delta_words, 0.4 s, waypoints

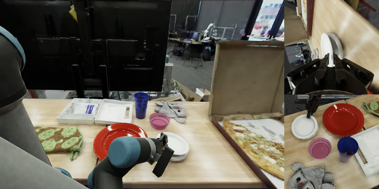R 111 477 419, 53 61 59, -44 79 -42, 13. Camera 535, 2 47 88, 100 -4 0

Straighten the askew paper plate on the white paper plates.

R left 1 down 3 near 1 tipaway 0 open 6
